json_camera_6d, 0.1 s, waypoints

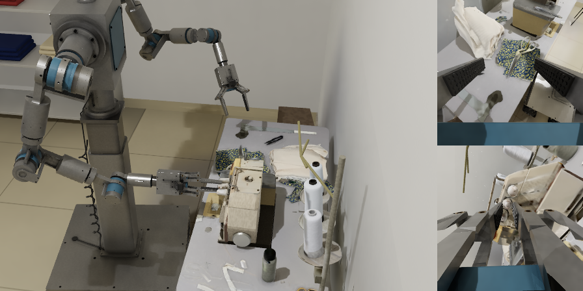R -3 142 1831, 99 7 -8, -5 97 23, 20. L 83 -136 2244, 28 96 -8, -91 24 -33, 92. Base. Camera 1335, 0 -82 -57
{"right": {"position": [-0.003, 0.142, 1.831], "rotation": [-0.095, 0.225, -0.970, -0.048, 0.972, 0.230], "gripper": 0.020}, "left": {"position": [0.083, -0.136, 2.244], "rotation": [0.296, -0.163, -0.941, -0.914, 0.237, -0.328], "gripper": 0.092}, "base": [0.000, 0.000, 0.000]}

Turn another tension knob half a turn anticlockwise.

{"right": {"position": [-0.002, 0.141, 1.828], "rotation": [-0.087, 0.074, -0.993, -0.063, 0.995, 0.080], "gripper": 0.031}, "left": {"position": [0.083, -0.136, 2.244], "rotation": [0.293, -0.169, -0.941, -0.915, 0.237, -0.327], "gripper": 0.093}, "base": [0.000, 0.000, 0.000]}
